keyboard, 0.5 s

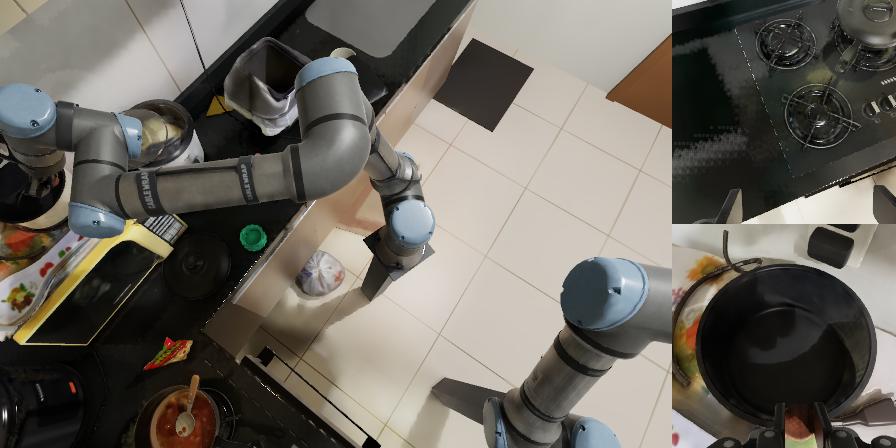R -626 701 353, -53 85 6, 10 0 100, 22. L 262 669 -449, -41 89 -22, -56 -5 83, 88. Camera 1072, 0 94 33, 100 0 0

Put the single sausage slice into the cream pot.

R> a48 f65 w8 x22
